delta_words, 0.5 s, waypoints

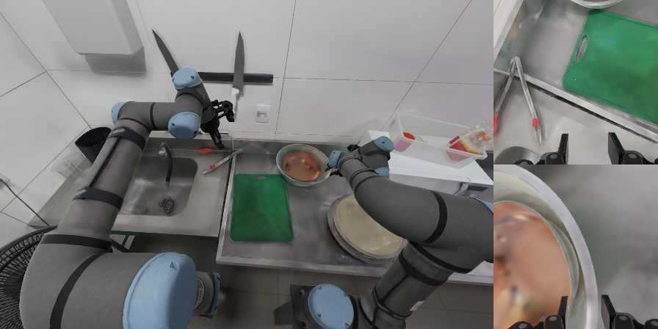R 462 802 644, -36 90 25, 74 44 -51, 34. L -110 530 578, 18 96 21, 35 14 -92, 40. Camera 938, 0 76 65, 100 0 0

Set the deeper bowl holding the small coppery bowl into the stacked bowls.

R left 11 down 28 away 4 tipaway 0 open 1 L right 0 tipaway 0
